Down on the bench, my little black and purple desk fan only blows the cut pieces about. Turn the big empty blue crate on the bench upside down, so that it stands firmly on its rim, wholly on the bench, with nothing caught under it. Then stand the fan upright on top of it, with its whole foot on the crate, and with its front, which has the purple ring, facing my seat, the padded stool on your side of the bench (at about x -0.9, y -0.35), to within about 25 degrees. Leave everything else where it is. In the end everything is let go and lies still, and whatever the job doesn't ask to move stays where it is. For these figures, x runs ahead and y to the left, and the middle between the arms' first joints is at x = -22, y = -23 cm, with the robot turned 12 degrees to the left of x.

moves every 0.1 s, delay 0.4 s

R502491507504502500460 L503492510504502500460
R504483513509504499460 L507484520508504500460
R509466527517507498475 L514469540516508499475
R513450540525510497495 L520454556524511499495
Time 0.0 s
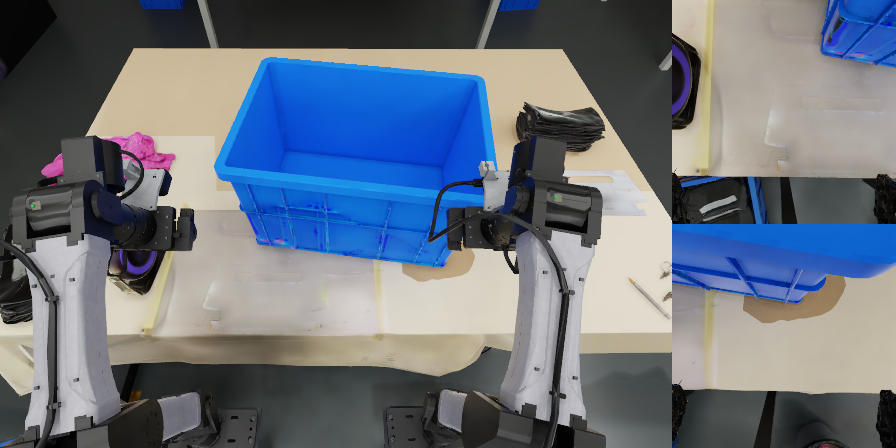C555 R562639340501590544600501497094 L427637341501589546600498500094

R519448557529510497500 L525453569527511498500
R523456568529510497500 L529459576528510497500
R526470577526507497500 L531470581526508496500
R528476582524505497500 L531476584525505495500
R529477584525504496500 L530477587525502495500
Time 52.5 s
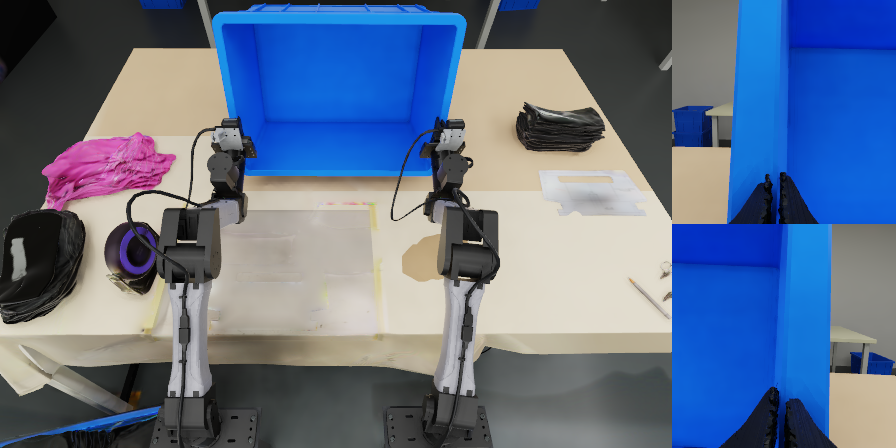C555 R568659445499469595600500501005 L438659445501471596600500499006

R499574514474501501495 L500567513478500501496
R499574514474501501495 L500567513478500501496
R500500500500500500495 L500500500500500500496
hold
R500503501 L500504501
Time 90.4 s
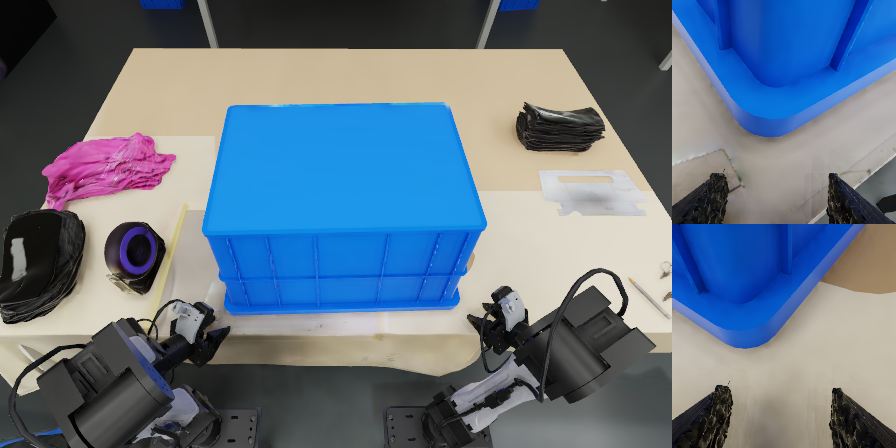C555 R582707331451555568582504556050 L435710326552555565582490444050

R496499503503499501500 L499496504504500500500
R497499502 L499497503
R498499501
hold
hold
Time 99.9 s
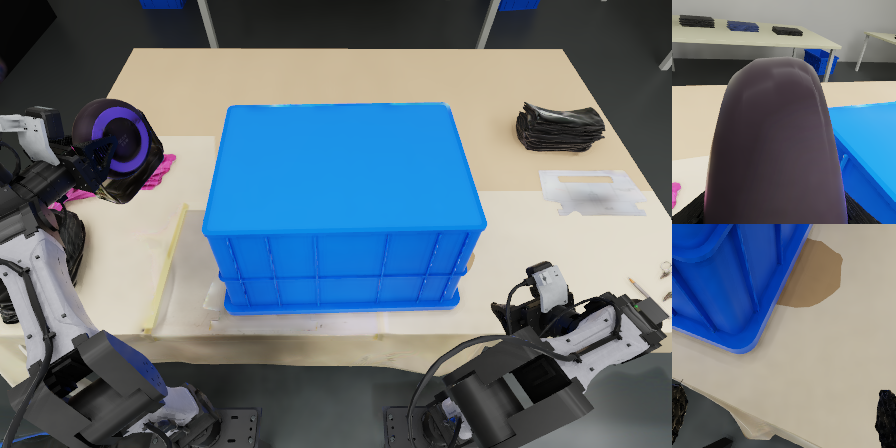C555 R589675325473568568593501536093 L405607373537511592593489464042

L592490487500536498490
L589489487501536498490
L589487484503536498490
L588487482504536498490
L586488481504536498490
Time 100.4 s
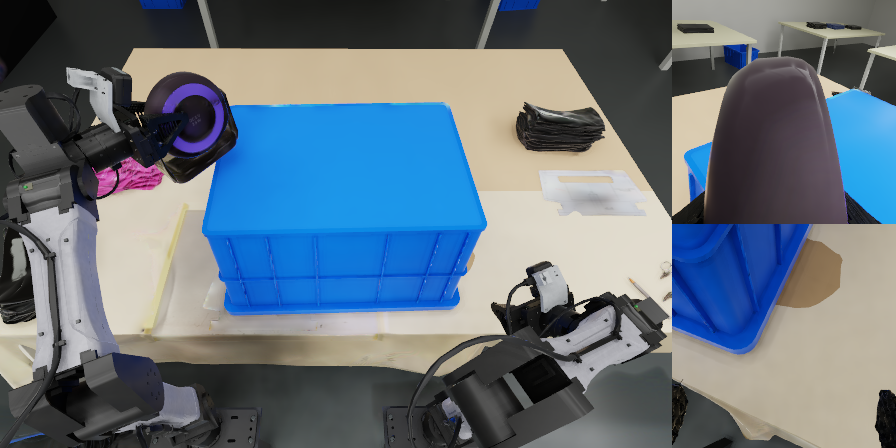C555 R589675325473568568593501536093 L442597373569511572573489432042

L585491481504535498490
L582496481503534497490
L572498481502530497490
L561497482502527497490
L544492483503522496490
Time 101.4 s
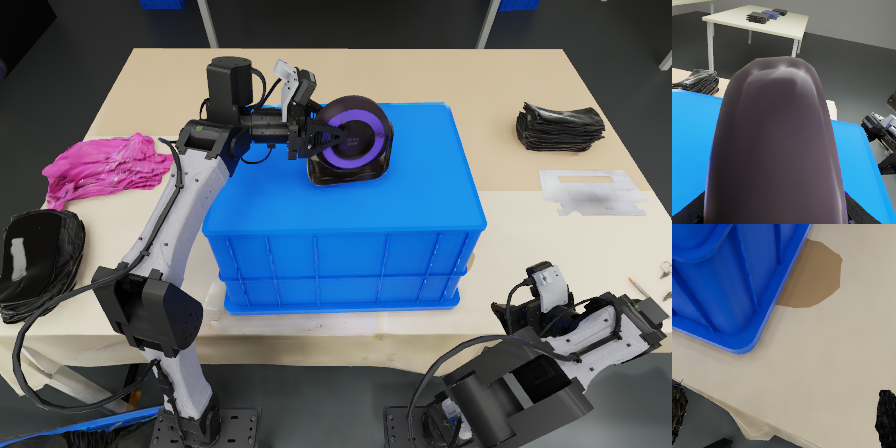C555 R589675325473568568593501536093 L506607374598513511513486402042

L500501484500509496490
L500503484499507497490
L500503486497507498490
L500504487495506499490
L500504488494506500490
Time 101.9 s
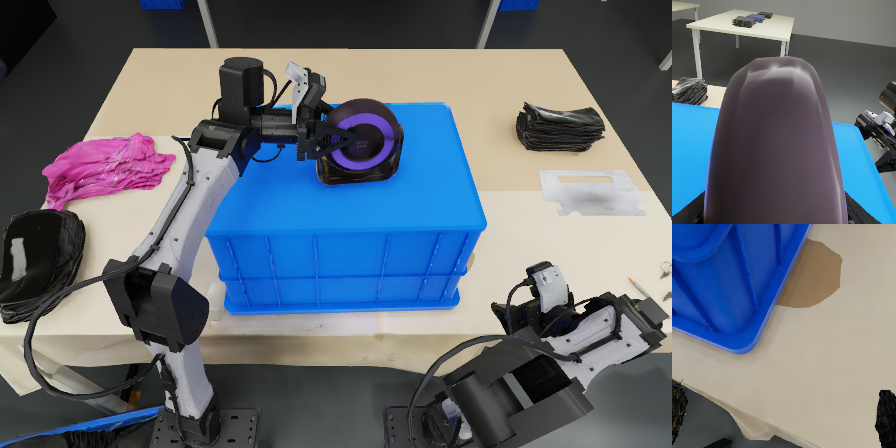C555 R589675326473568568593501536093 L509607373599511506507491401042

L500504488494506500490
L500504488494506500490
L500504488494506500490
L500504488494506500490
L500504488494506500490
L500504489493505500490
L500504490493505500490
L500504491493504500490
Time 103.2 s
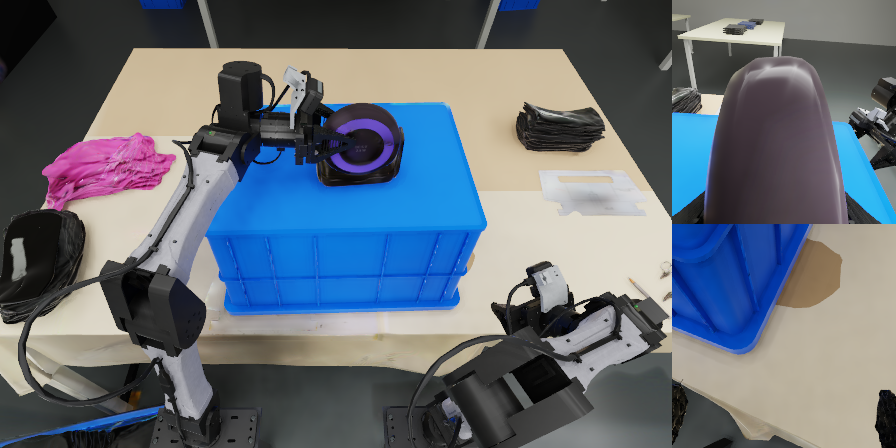C555 R589675326473568568593501536093 L509607371600509502502495400042

L501503500496500501490
L501502500496500501490
L501502500496500501490
L501502500496500501490
L501502500497500501490
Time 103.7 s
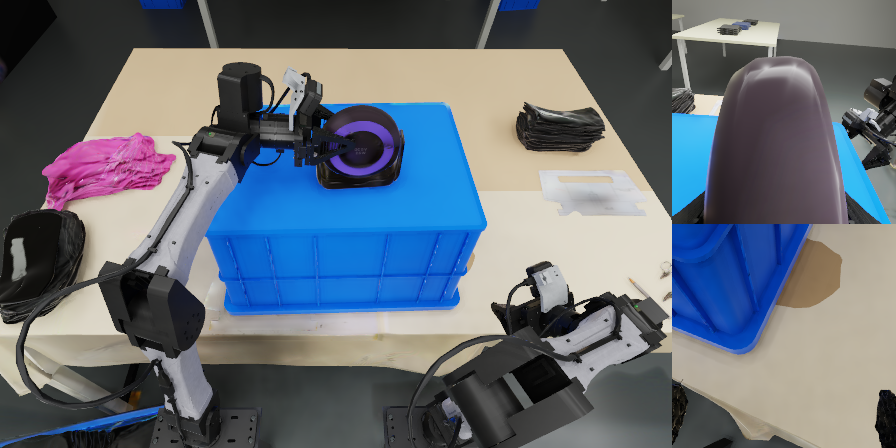C555 R589675326473568568593501536093 L509607370600509500501494400042

L501502500
L501502501
L501502501
L501502501
L501501501
L501501502
L501501502
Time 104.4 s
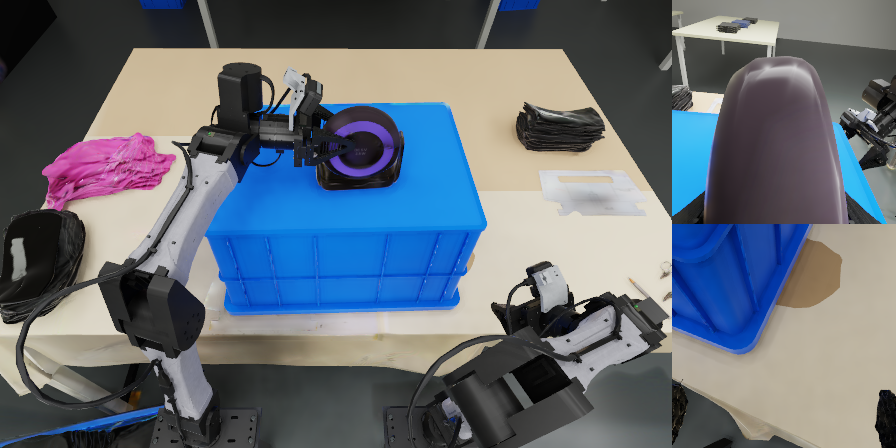C555 R589675326473568568593501536093 L509608370600509500501492400042

L501501502
L501501502
L501501502
L501499502501499499540
L500498502501499499540
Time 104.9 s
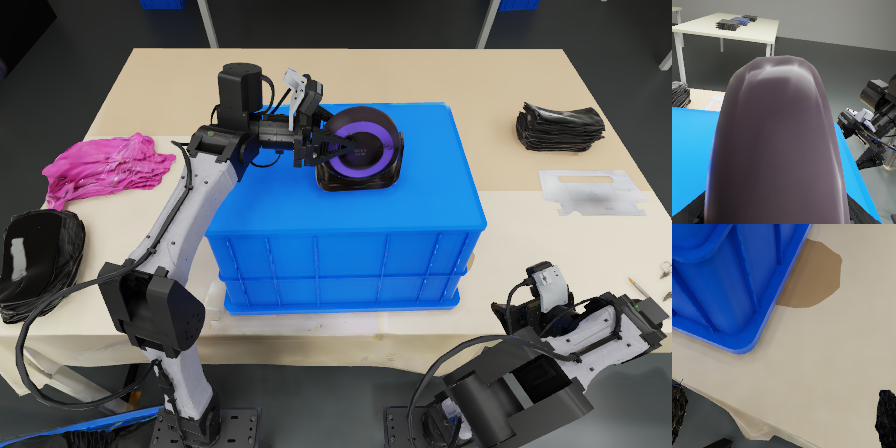C555 R589675326473568568593501536093 L509608369600509500501490401042

L500498503502499499540
L498496507506497499516
L490494511508496499511
L483493512509495499505
L471490513510494499500
L461487514513492499500
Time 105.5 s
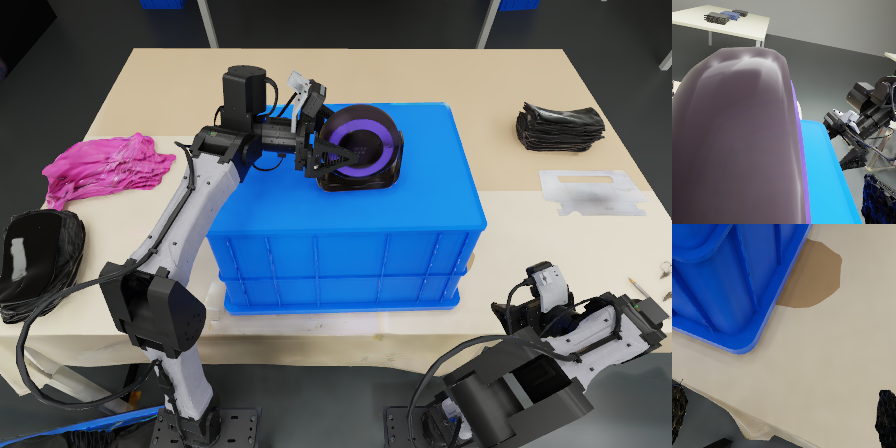C555 R589675326473568568593501536093 L510609367599510495497482402086

L446482515515491498500
L438478512517490498500
L434473503518488499500
L434472496518486500500
L436471487517482501500
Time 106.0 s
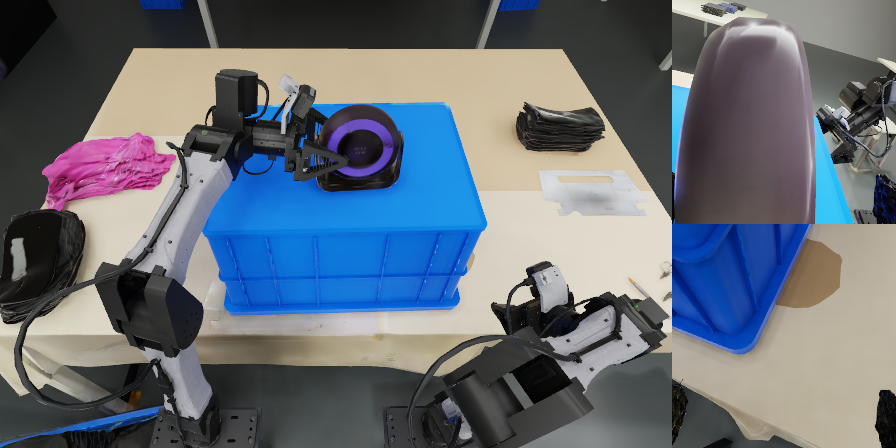C555 R589675326473568568593501536093 L504611367599510495498475403093

L438466480518479502500
L445467478519479503500
L452469483518480504500
L462478493517483505500
L468485500514485505500
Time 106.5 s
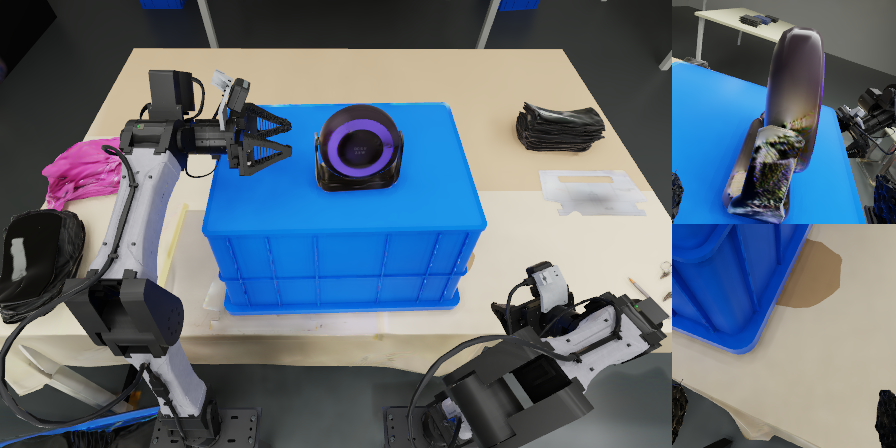C555 R589675326473568568593501536093 L480607369599509512514473405093

L478491505513488505500
L485492505513491505500
L489490504514492505500
L490488504516493506500
L490488504516493506500
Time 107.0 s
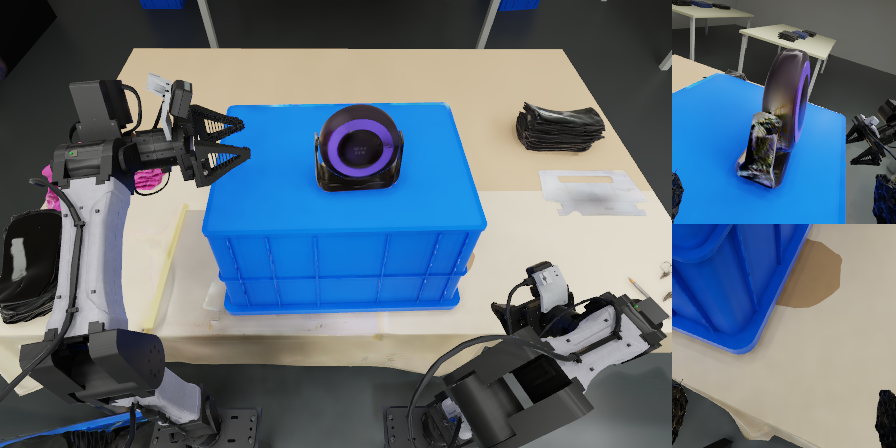C555 R589675326473568568593501536093 L465600361596508529530477407093

L490487504516493506500
L491488504516493506500
L494490504514495505500
L497494505511497504500
L498498507507498502500
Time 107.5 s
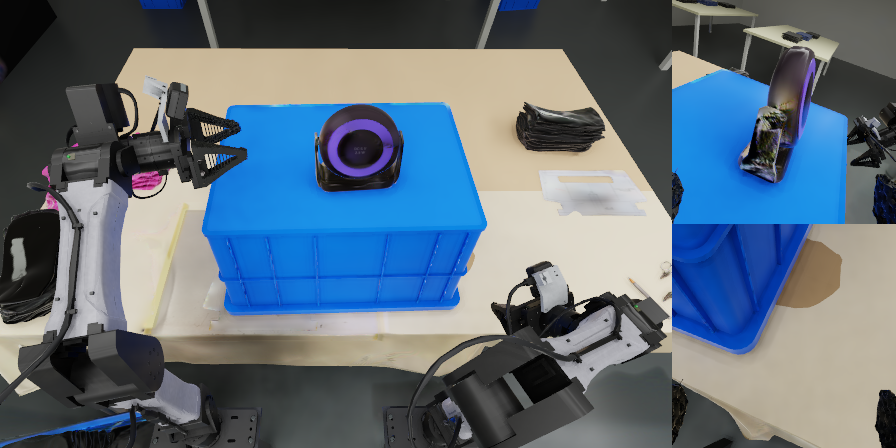C555 R589675326473568568593501536093 L464601361595508530532476408093

L498501506504499501500
L499501504
hold
hold
hold
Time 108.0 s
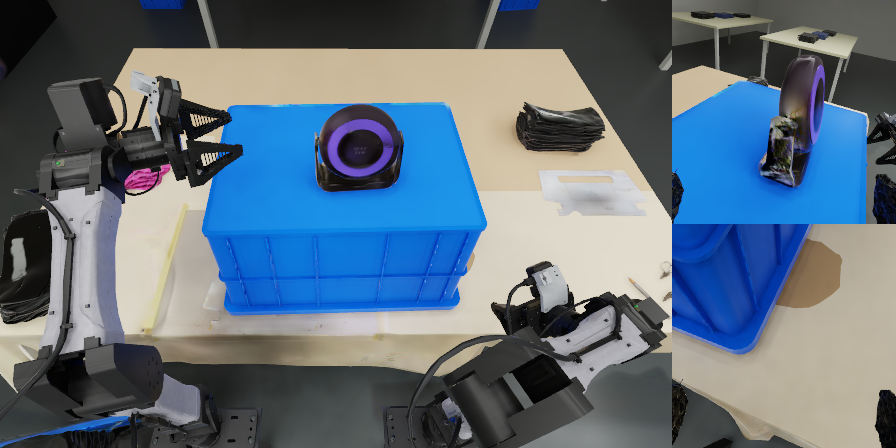C555 R589675326473568568593501536093 L462598362593509536537489408093

hold
hold
hold
hold
hold
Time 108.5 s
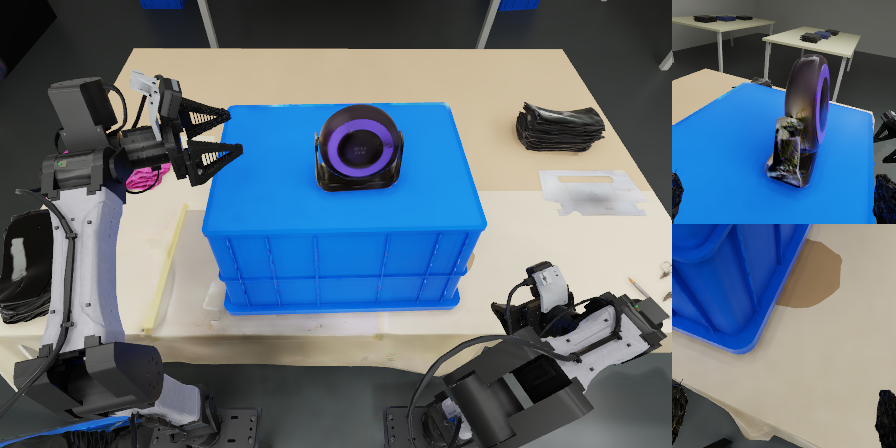C555 R589675326473568568593501536093 L462598362593508537538491408093

hold
hold
hold
hold
hold
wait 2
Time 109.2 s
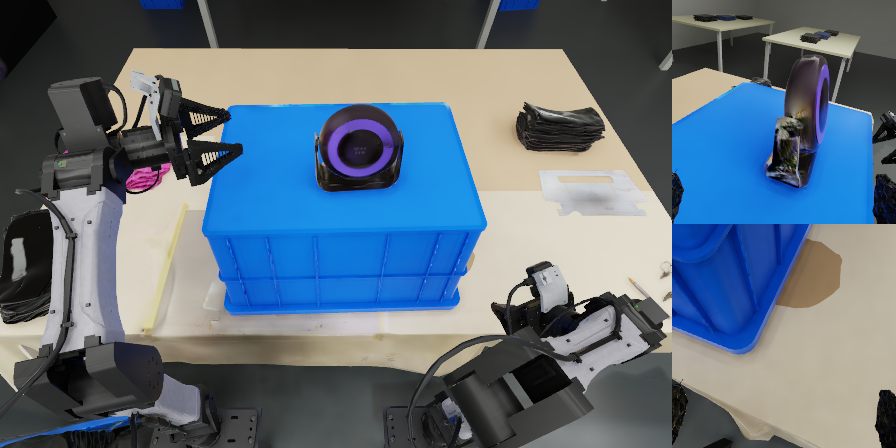C555 R589675326473568568593501536093 L462598362593508537538490408093

done
